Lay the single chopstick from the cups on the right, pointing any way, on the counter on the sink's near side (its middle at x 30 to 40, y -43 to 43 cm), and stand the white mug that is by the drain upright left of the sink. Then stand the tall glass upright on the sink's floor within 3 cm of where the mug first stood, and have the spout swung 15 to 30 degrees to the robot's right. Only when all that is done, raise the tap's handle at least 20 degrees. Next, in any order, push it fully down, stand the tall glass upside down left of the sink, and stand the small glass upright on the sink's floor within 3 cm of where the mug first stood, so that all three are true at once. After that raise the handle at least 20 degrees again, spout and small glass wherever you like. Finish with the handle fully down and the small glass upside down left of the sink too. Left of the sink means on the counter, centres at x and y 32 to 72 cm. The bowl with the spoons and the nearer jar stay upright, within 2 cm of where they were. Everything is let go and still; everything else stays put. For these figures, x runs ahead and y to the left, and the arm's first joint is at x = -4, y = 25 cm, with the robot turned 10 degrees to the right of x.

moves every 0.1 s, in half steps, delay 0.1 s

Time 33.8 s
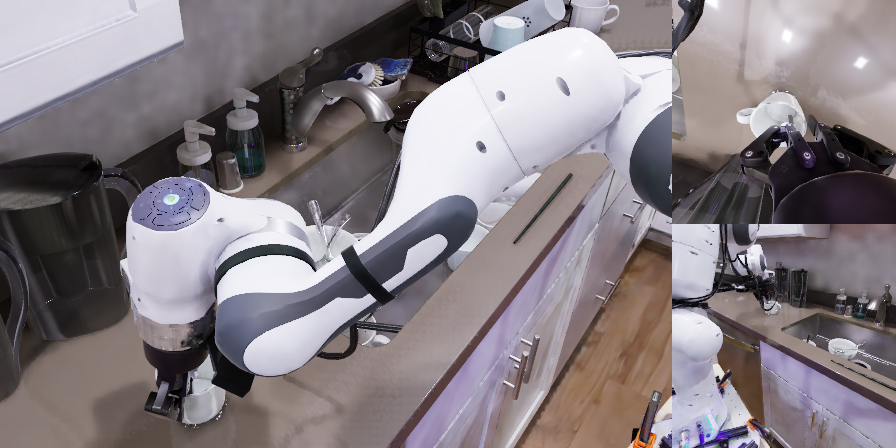C540 R450686385487598512478509403032e573585383

R509510496
R509508496
R507506497
R507504497
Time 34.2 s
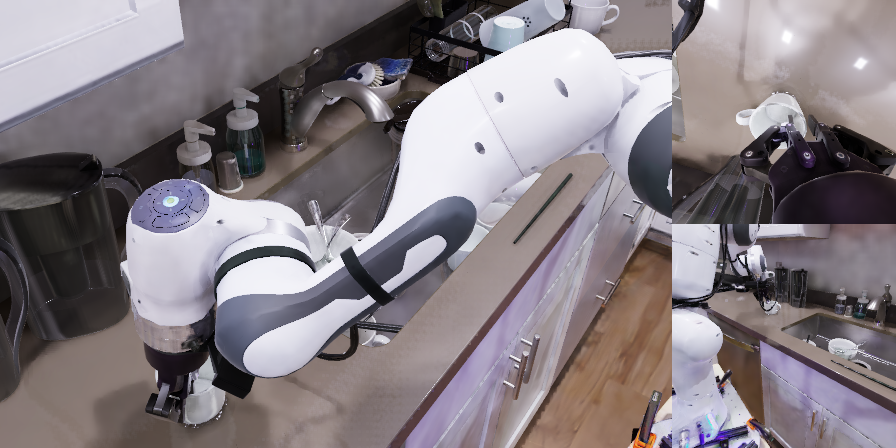C540 R451687385488599512478509403032e573586383

R505502497
R503500496
R505480496
R506460493
R515428499
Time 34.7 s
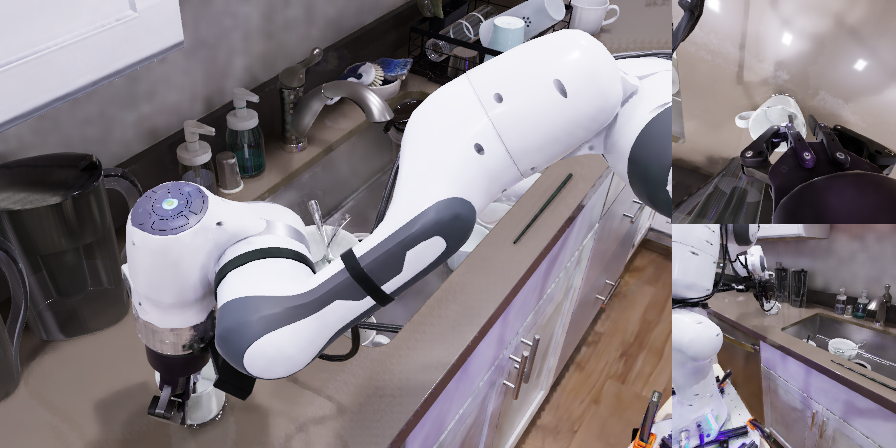C540 R452687384489599511478509403032e574585383

R523400507
R550396545502500504500
R575404580504500503500
R603442622504502505500
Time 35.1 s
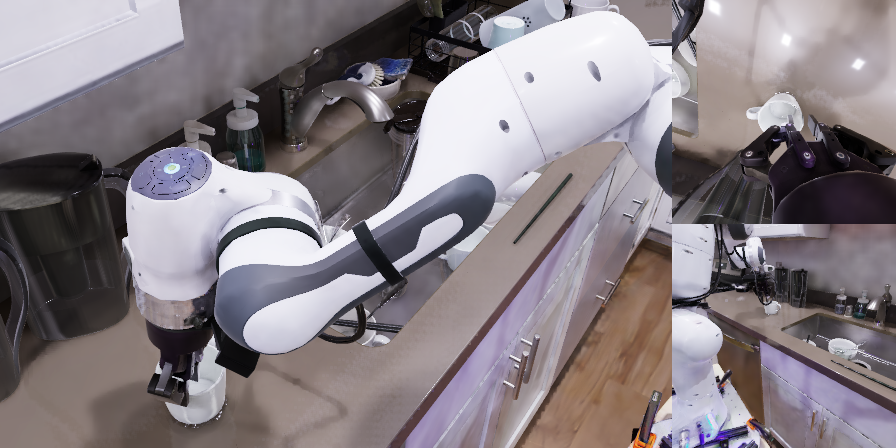C540 R454676386488599511476508403032e579582381

R625478645504502505500
R631514653504502505500
R629536654505502506500
R623550650506500508500
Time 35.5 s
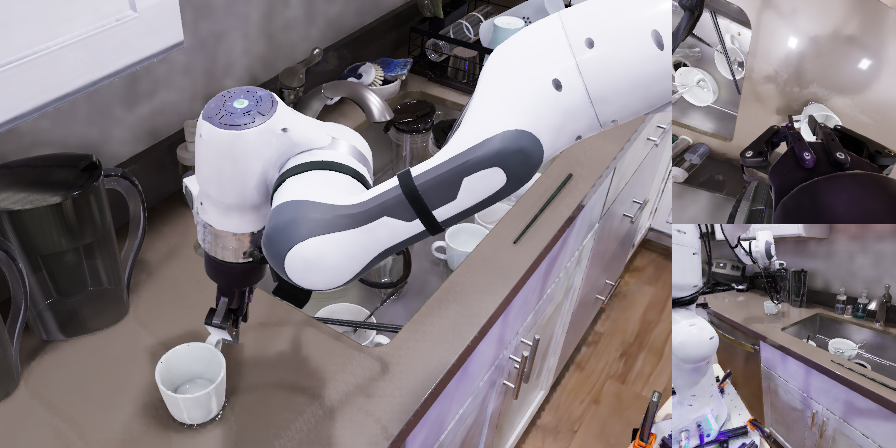C540 R469673407489599513473509404032e591575380

R619558645504500509500
R614562643504500509500
R611562642504500509500
R606564642505498511500
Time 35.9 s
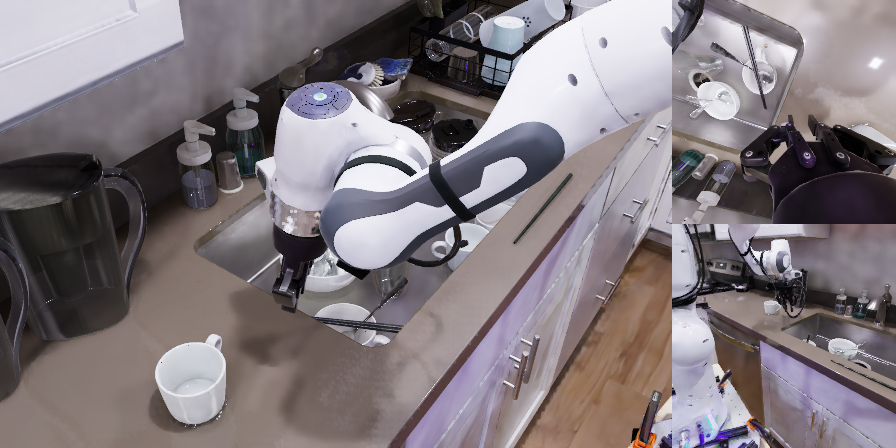C540 R488684432488598514471510405032e597573382

R604564641505498511500
R602564642506498508500
R596566643506498508500
R589566644504498509500
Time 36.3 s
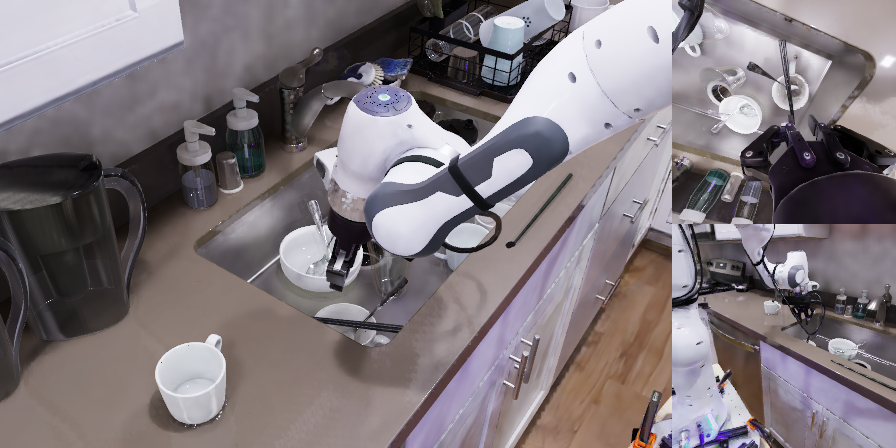C540 R505694454486598516469511406032e599574387

R586570645503498507500
R576564639503498507500
R567558630505498506500
R550546611505498506500
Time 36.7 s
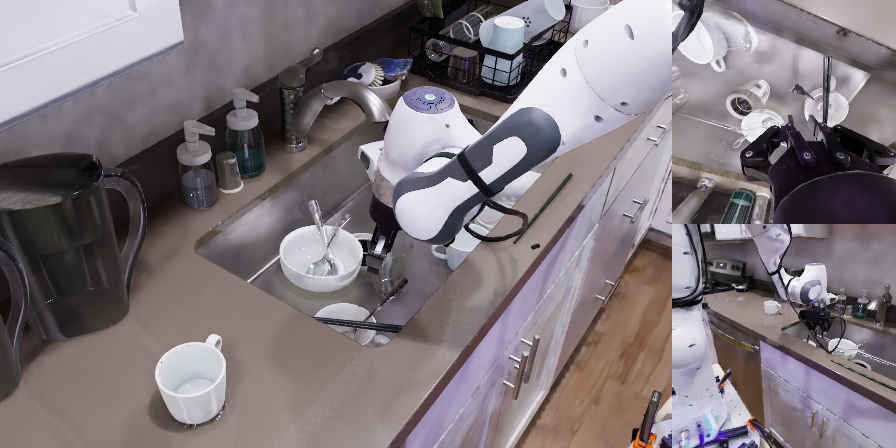C540 R518703471484597517468511406032e599576394

R535536598505496506500
R519526577504496505500
R508518565504496505500
R497510546504496505500
